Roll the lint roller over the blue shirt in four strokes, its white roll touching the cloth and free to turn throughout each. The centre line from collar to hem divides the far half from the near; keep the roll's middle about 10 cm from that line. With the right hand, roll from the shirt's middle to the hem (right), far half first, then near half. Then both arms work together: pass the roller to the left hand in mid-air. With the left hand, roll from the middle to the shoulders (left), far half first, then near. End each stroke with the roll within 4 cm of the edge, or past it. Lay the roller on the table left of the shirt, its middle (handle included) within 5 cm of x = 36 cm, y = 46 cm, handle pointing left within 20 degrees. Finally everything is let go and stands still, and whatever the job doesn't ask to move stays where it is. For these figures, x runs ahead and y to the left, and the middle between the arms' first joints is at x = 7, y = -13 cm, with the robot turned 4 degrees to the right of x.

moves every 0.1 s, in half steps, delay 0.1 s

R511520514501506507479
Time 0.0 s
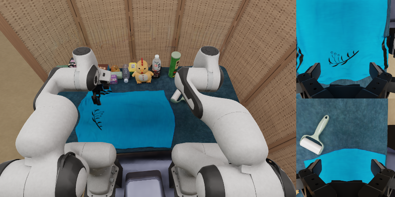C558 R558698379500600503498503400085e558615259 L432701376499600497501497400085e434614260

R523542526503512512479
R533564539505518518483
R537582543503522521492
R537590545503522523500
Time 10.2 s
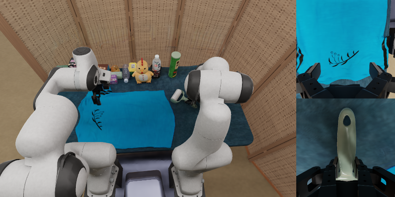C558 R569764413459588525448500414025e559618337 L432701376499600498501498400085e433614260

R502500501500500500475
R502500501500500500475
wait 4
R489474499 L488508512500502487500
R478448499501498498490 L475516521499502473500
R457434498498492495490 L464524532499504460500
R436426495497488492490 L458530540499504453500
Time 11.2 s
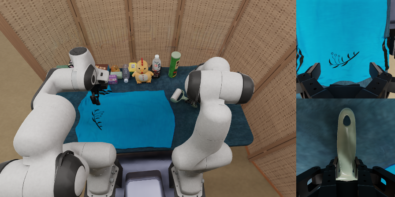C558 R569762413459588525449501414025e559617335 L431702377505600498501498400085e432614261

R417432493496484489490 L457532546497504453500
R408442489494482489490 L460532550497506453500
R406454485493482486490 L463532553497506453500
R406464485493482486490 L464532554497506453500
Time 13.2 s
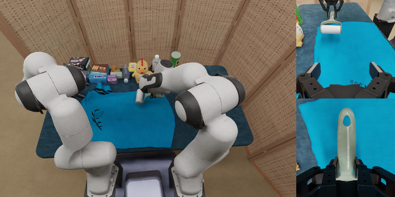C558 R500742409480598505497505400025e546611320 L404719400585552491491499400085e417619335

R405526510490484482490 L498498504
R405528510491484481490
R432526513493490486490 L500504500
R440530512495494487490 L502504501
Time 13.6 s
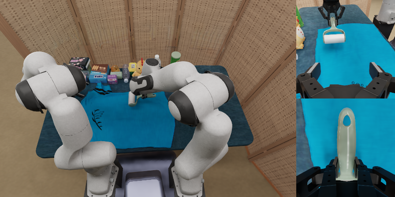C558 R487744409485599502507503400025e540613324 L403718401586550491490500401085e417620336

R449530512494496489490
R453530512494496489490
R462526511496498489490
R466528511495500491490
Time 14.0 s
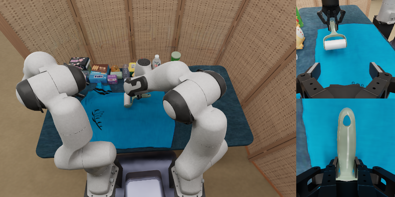C558 R480746409486599500510502401025e537616327 L404719401586550491490500401085e416620337

R472528509495502491490
R476530509497502492490
R477528507497502492490
R479528508497502492490
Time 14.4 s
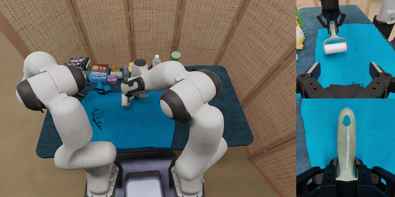C558 R476748409487599500510501401025e535617328 L404719401586550491490500401085e416620337

R479526508497502492490
R478526510499502493490
R480526511499502493490
R484522510499502493490
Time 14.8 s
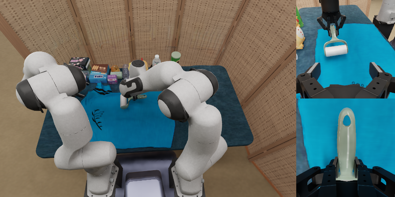C558 R474749409487599499511501401025e533618330 L404719401586550491490500401085e416620337

R489520510499502493490
R493516510499504493490
R495516511499504493490
R496514509499502493490
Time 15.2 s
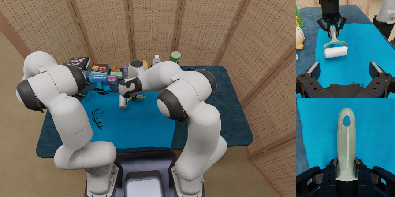C558 R473750409488599499510501401025e532619331 L404719401586550491490500401085e416620337

R497514507
R498512504
R499506502
hold
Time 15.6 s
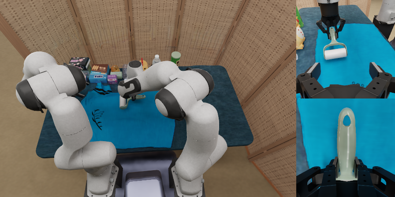C558 R472752410490600499510500400025e531620332 L404718401586550491490500401085e416620336

R502496501
R504494500
R504496500
R505496498
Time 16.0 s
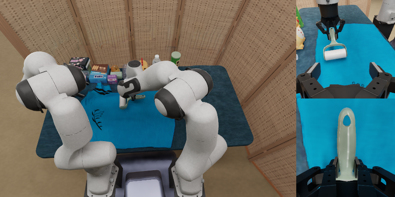C558 R472752410490600499509499400025e530621333 L404718401586550491490500401085e416620336

R503498497
R503496497
R502496496
R502496496
R502496496
R502498496
R503496497
R503498497
R503498497
R503498497
R502500496
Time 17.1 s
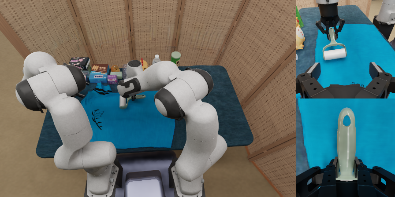C558 R472752410490600499509500400025e530620332 L404718401586550491490500401085e416620336

R502500496
hold
hold
hold
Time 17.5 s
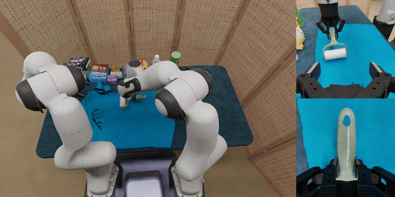C558 R472752410491600498509499400025e531620332 L404718401586550491490500401085e416620336

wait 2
R499516502
R499532502
R499538502
R496540505
R508532510
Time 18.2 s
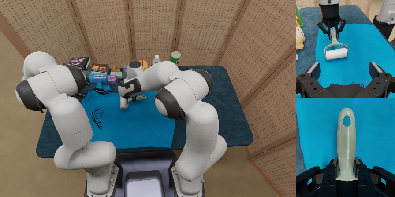C558 R474754408491600498510498401025e531620332 L404719401586550491490500401085e416620336

R522526514
R551520519503502499490
R577518520
R595514519503502497490
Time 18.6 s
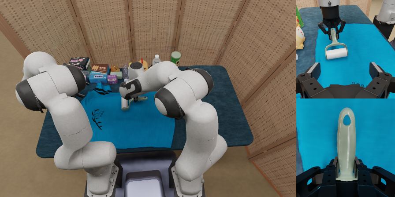C558 R477756409492600498510498401025e531620333 L404719401586550491490500401085e416620336

R602510518504502495490
R603506514504502495490
R600504513504502495490
R596504511504500495490
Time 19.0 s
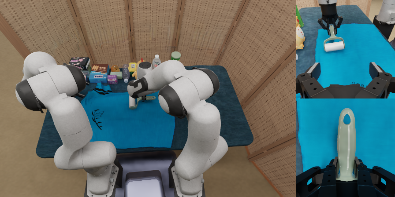C558 R493757412495600498509498400025e535619333 L404719401586550491490500401085e416620336

R596504511504500495490
R596502511502500495490
R597502509502500495490
R598502512502500495490
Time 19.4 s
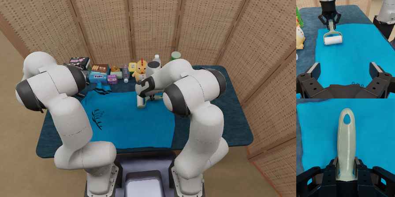C558 R506757413498600498509498400025e539617332 L404719401586550491490500401085e416620336

R598502512504500495490
R596502511505500494490
R596502511505500494490
R596502511503500493490
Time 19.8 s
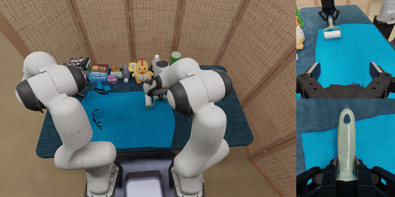C558 R522757414502600499509498400025e543616331 L404719401586550491490500401085e416620336

R596504511503500493490
R597504514503500493490
R597504514503500493490
R597504514503500493490
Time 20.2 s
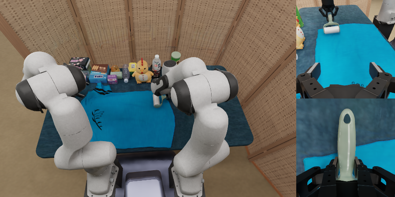C558 R537757415507600499509498400025e546615331 L404719401586550491490500401085e416620336

R597504514505498494490
R597504514505498494490
R597504514505500494490
R597502514503500493490
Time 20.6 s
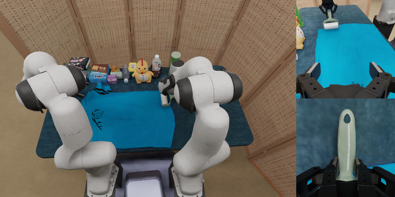C558 R551757416511599499509498400025e549615332 L404719401586550491490500401085e416620336

R596502515504500491490
R567478507504498495490
R537452497
R494440480
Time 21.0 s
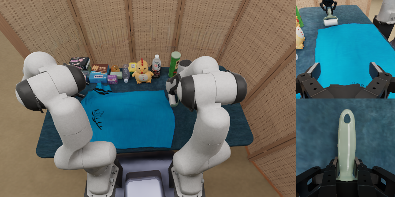C558 R563755417514599500509498400025e552614330 L404719401586550491490500401085e416620336

R463434461503500499490
R443440447
R428450441502502496490
R421462437
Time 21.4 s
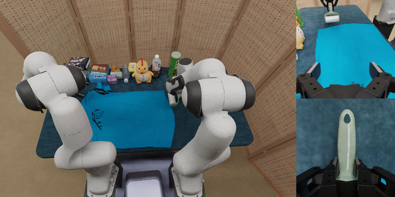C558 R559748413515599501511499401025e554611323 L404719401586550491490500401085e417620336

R420468439
R422474440502506496490
R425476444502506496490
R425478444502506496490
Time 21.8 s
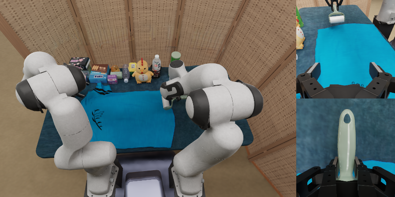C558 R546743403516599501511499401025e556608313 L404719401586550491490500401085e417620336

R424480445503504497490
R423482447503504497490
R425484448504504495490
R425486448502506495490
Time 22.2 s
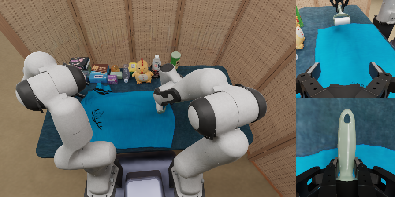C558 R534742394517598501512499401025e556607307 L404719401586550491490500401085e417620336

R424488450502506495490
R422490449502504496490
R421492451502504496490
R419494450502506496490
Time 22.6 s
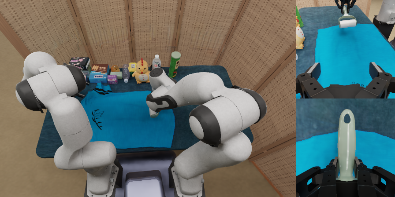C558 R522741387520598502512499401025e555607304 L404719401586550491490500401085e417620336

R418496449501506498490
R416498448501506498490
R414500448500508500490
R411502449500508500490
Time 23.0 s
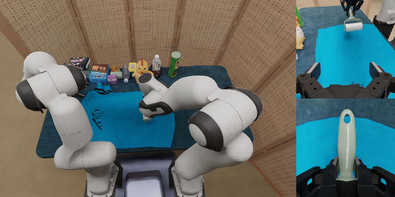C558 R511741379522597503513500401025e553607302 L404719401586550491490500401085e417620336

R409502450498508499490
R408506451498508499490
R404510454498508499490
R401516457496508498490
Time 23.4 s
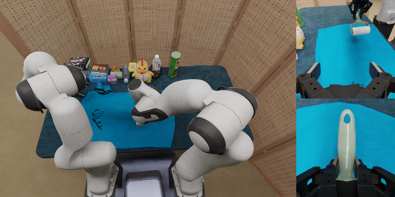C558 R500741371523597505513502401025e551607301 L404719401586550491490500401085e417620336

R400522459496508498490
R422520473495508498490
R427524478494508499490
R432524480494508499490
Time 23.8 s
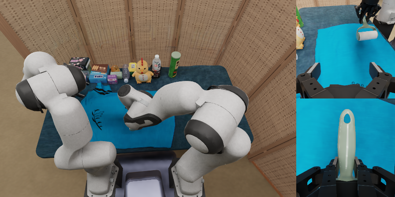C558 R490742365524597505513502401025e547607303 L404719401586550491490500401085e417620336

R432526480495510502490
R442522482495508502490
R445524486495508502490
R450524490495508502490
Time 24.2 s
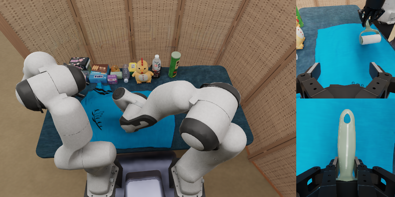C558 R485744362525597505513502401025e544608305 L404719401586550491490500401085e417620336

R451526491495508502490
R453526492497508503490
R455526493497508503490
R454526494497508503490
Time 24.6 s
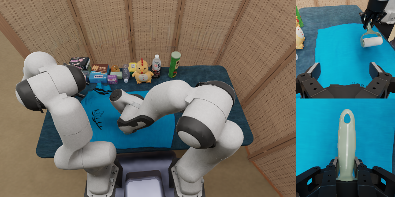C558 R483746361525597504512501401025e542609307 L404719401586550491490500401085e417620336

R455524497497506503490
R455524497498506504490
R459522499498506504490
R464518501498506504490
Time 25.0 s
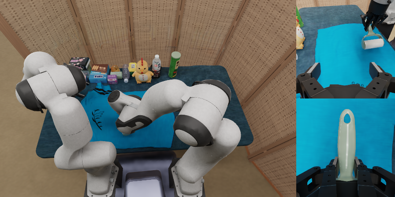C558 R481748360526597504512500401025e540609309 L404719401586550491490500401085e417620336

R468516503498506504490
R470512504498506504490
R472512505498506504490
R472512503498506504490
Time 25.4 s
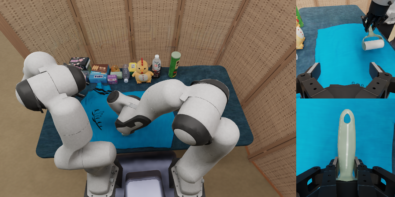C558 R479748360526597503511500401025e538610310 L404719401586550491490500401085e417620336

R475512502498504504490
R482510501
R489506499
hold
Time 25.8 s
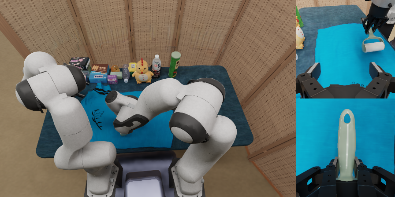C558 R476750360525597503510500401025e537611311 L404719401586550491490500401085e417620336

hold
R504496500
R504496500
R504496500
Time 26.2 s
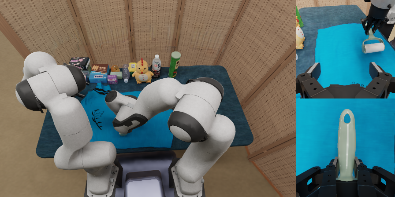C558 R476750360525597502509500400025e536611312 L404719401586550491490500401085e417620336

R503496499
R503496497
R503496497
R503496499
R504496500
R504496500
R504498500
R505498498
R505500498
R505500498
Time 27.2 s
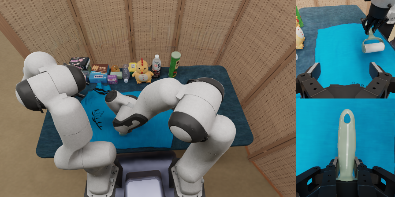C558 R476750360524597502509500400025e537611312 L404719401586550491490500401085e417620336

hold
hold
hold
hold
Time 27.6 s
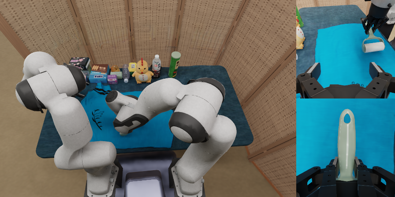C558 R477750360524597502510500400025e537611311 L404719401586550491490500401085e417620336

hold
R497522501
R497544501
R497548501
R499548502
R514536508
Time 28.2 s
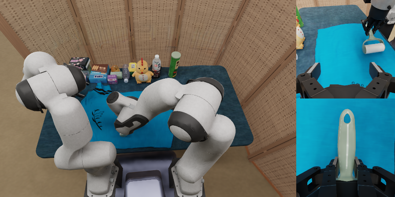C558 R477753359523597501510499401025e536611312 L404719401586550491490500401085e417620336

R527524512
R554518516503502493490
R578514518504500491490
R595510519504498491490
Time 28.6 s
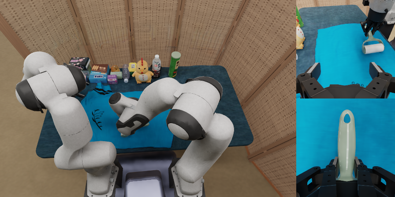C558 R480755359524597500509498400025e536611313 L404719401586550491490500401085e417620336

R602506518504498491490
R604502517504498491490
R603500514504496491490
R602498513506496492490
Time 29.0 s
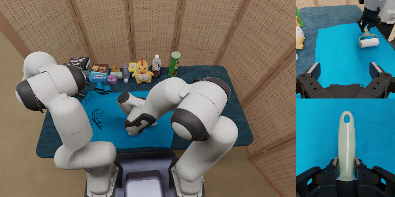C558 R494757361528596500508498400025e540610312 L404719401586550491490500401085e417620336

R600498513506496492490
R600498513506496492490
R597498514504496491490
R597496514504496491490
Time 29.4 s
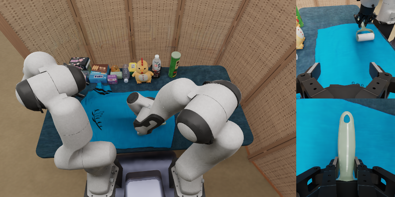C558 R508757362531595501507498400025e545608309 L404719401586550491490500401085e417620336

R597496514504496491490
R599496514504496491490
R599498514504496491490
R599498514504496491490
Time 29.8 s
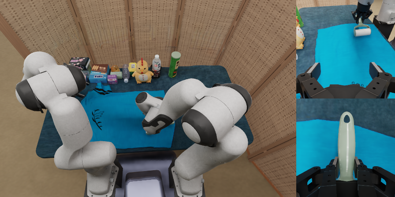C558 R523756364536593501507498400025e550607306 L404719401586550491490500401085e417620336

R596498515504496491490
R596498515504496491490
R596496515504496491490
R597496514504496491490
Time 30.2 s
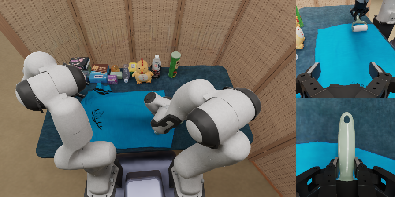C558 R535757365539592501508498400025e553607304 L404719401586550491490500401085e417620336

R597496514504496491490
R597496514504496491490
R596496515504496491490
R596498515505496489490
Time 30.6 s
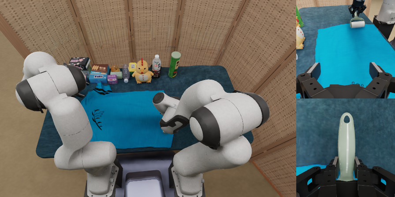C558 R551756366543590502508499400025e556607302 L404719401586550491490500401085e417620336

R598498516503496488490
R598498516502496490490
R596498515504498491490
R577474515502498495490
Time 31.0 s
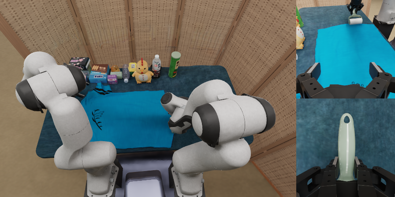C558 R563756367547588503508499400025e558607301 L404719401586550491490500401085e417620336

R558450513
R534408527503496497490
R520376533504496495490
R512394527504498495490
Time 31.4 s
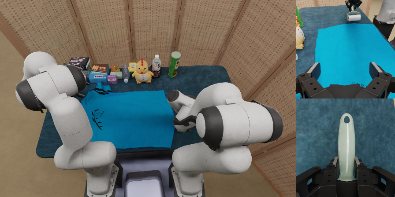C558 R571749369547588502509498400025e561607293 L404719401586550491490500401085e417620336

R506424520504498495490
R505458509
R504482500
R503494497
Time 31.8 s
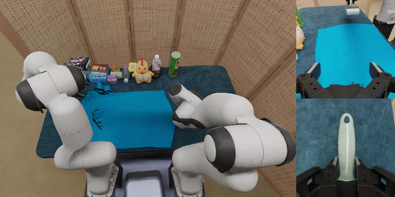C558 R571740372547588506510501400025e564608282 L404719401586550491490500401085e417620336

R503496497
R502494501
R503494503
R504494506
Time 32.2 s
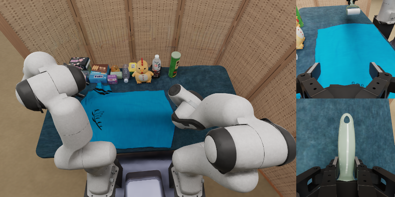C558 R571740371549587504510499401025e564608282 L404719401586550491490500401085e417620336

R503494508
R501496507
R500498504
hold
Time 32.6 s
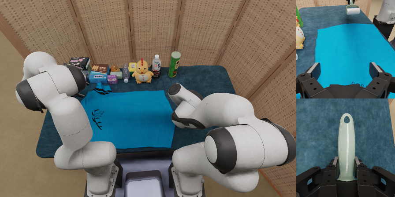C558 R572740372549587504510500400025e564608282 L404719401586550491490500401085e417620336

hold
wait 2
R483494514493486506490
R466484526485472509490
R450478537479460512490
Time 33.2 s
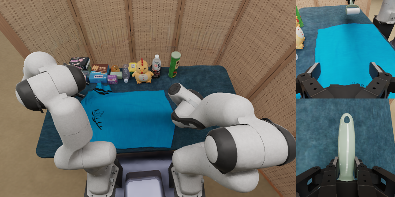C558 R570739373547588504514498401025e565608282 L404719401586550491490500401085e417620336

R441474543476452513490
R437478542474448513490
R436484539474446513490
R435490536474446513490
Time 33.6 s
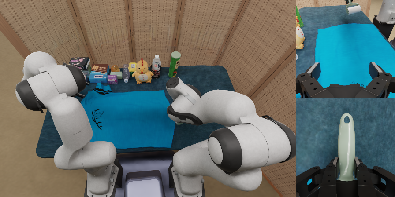C558 R561735378540591505534491406025e567608283 L404719401586550491490500401085e417620336

R434494534475446511490
R434498534477446512490
R432500533479446512490
R432502533479444512490
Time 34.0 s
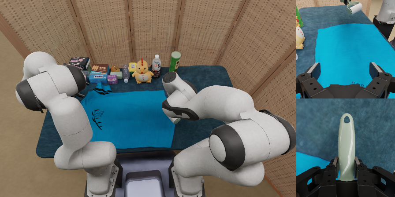C558 R549733382532595505560484422025e567607287 L404719401586550491490500401085e417620336

R430502534481444513490
R427504535483444512490
R426506537485444513490
R424508536487442514490
